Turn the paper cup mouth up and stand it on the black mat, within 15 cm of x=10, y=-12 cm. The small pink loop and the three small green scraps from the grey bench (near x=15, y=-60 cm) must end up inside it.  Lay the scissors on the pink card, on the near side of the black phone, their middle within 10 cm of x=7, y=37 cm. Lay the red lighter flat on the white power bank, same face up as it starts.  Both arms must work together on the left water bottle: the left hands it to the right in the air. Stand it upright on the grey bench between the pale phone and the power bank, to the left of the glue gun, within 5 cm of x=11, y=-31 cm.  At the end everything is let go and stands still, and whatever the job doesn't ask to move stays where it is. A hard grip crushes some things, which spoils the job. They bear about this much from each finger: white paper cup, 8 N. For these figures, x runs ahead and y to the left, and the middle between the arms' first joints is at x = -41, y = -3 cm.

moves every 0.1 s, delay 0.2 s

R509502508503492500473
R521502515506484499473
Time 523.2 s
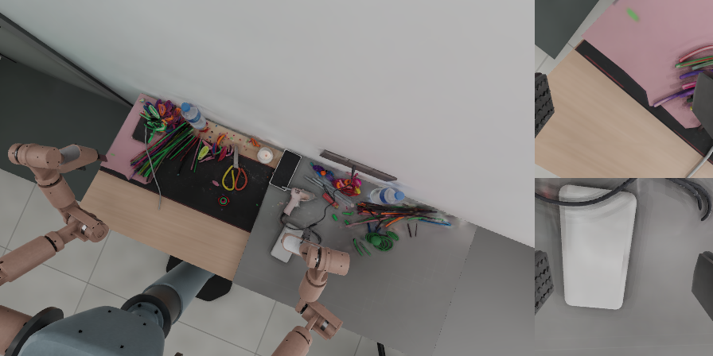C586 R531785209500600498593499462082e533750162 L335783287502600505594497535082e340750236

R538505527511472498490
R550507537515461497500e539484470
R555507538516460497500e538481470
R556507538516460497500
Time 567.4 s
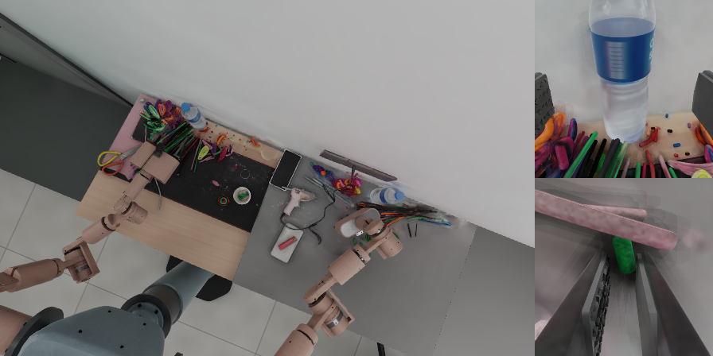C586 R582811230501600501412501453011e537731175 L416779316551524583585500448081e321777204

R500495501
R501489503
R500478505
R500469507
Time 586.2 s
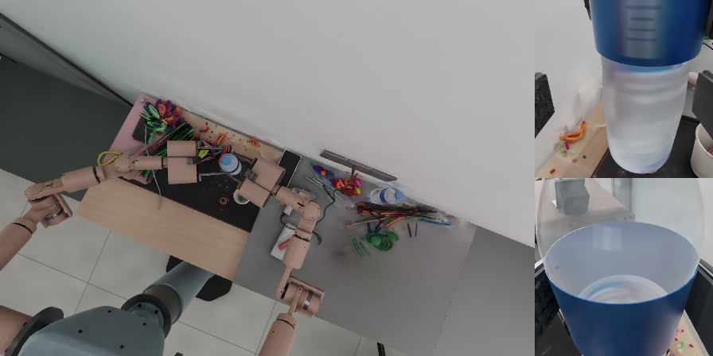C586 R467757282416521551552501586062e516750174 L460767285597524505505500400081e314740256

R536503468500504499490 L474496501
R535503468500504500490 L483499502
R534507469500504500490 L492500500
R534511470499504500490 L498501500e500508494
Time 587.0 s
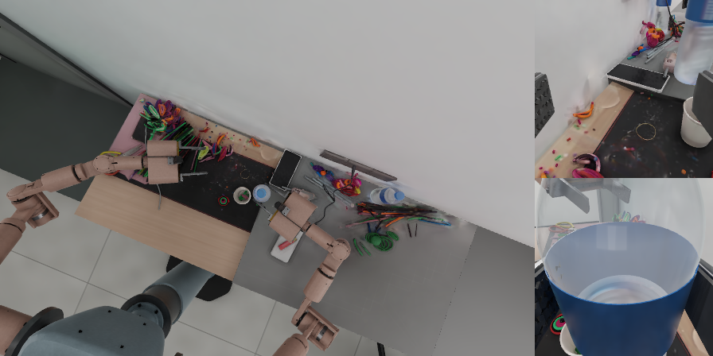C586 R495762256422521559561500580062e530762147 L446764286597524505505501400081e300742255

R517522484
R509519491 Le503509494
R504516497 Le503510493
R501515500
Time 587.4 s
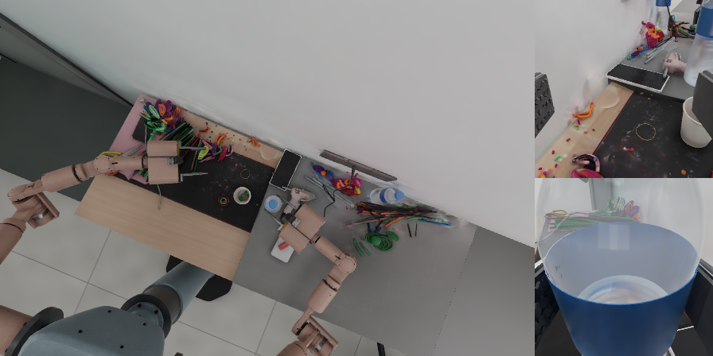C586 R504771248425522562564500577062e530765138 L446764286597524505505500400081e300742255

R500512500
R499509499
R500506500
R500504500 Le503508494
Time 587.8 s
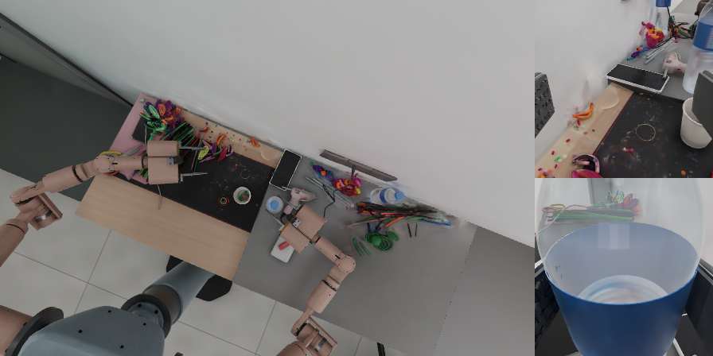C586 R505777247425522562564500577062e530766137 L446764285597524505505501400081e301744253

Le503508494
hold
hold
hold
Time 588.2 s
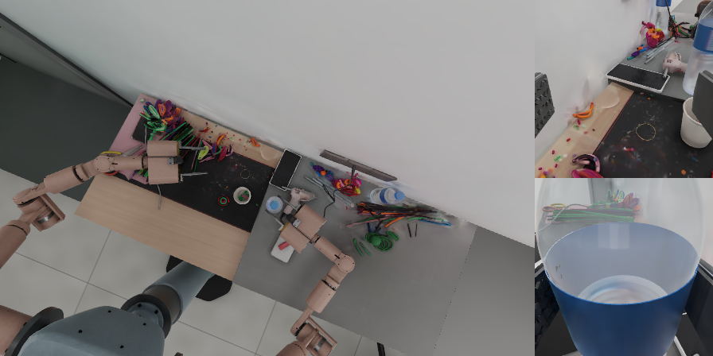C586 R505777247425522562564500577062e529766137 L446764285597524505505501400081e301746252

hold
hold
R500500500500500500521
R500500500500500500521
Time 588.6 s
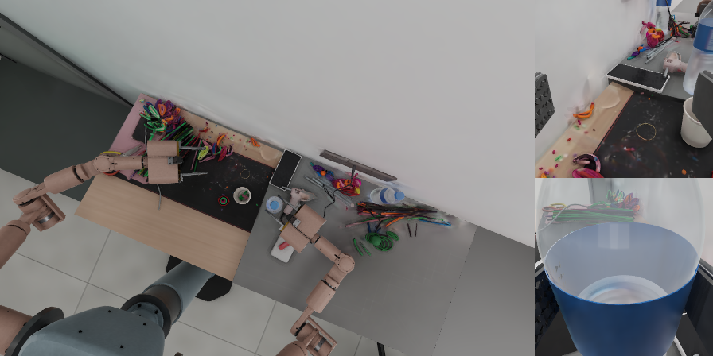C586 R505777247425522562564500577062e529766137 L446765286597524505505501400081e301746252

R500500500500500500508
hold
R505498496
R510497492
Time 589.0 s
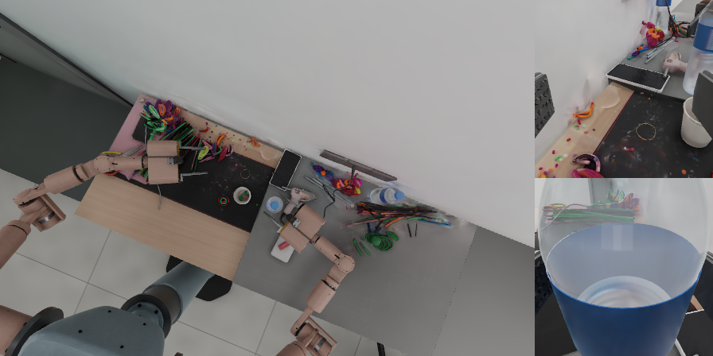C586 R505777247425522562564500577081e530766137 L446765286597524505505501400081e301746252

R518495485
R524493480
R526492479
R526493480
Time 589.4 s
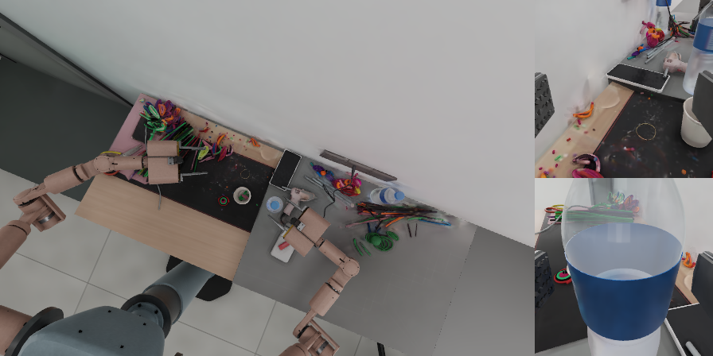C586 R510775243425521562564500577081e532765135 L446765286597524505505501400081e301746252

R519495485
R512497490
R505499496
hold
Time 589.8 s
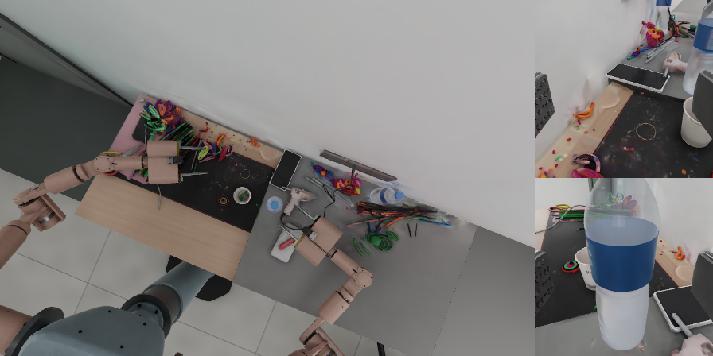C586 R519773236425522562564500577081e537763131 L446765286597524505505501400081e301746252

hold
hold
hold
hold
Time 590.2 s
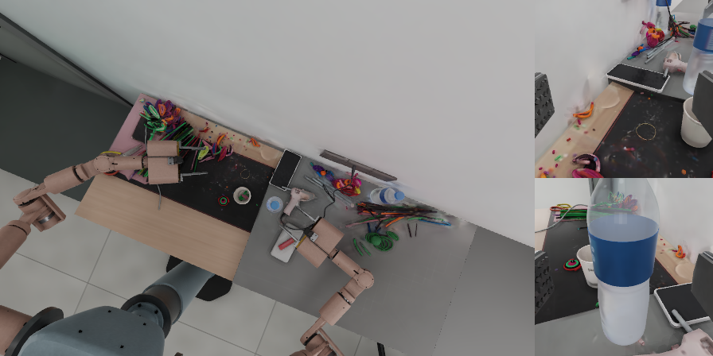C586 R519773235425522562564500577081e538762130 L446765286597524505505501400081e301746252

hold
hold
hold
hold
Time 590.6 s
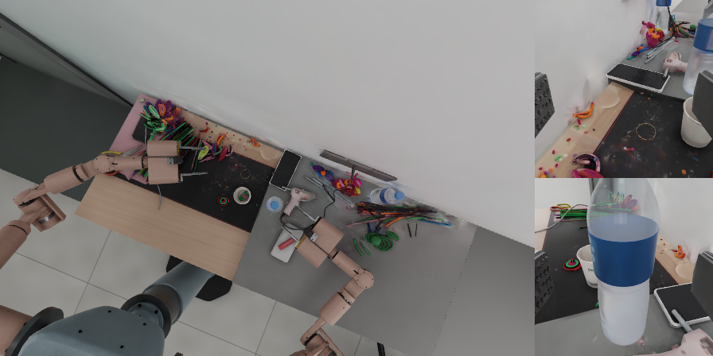C586 R519773235425522562564500577081e538762130 L446765286597524505505501400081e301746252

hold
hold
hold
hold
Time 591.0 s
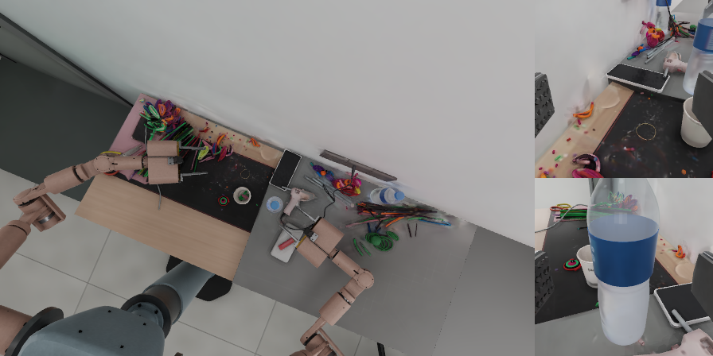C586 R519773235425522562564500577081e538762130 L446765286597524505505501400081e301746252

done
